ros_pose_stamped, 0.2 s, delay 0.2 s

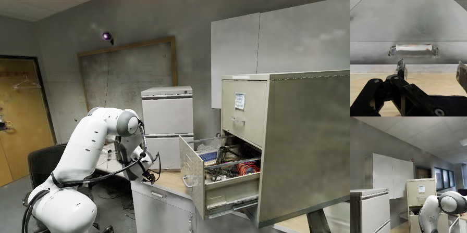R 593 204 64, 37 4 -93, -5 100 3, 75. Camera -173 -562 784, 81 54 -23, 55 -84 -5
pose: {position: {x: 0.5931, y: 0.2044, z: 0.0644}, orientation: {x: -0.023, y: 0.982, z: 0.018, w: 0.188}}
gripper: {position: 0.0745}

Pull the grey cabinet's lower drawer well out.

pose: {position: {x: 0.5466, y: 0.1903, z: 0.1125}, orientation: {x: -0.026, y: 0.985, z: 0.005, w: 0.171}}
gripper: {position: 0.0876}
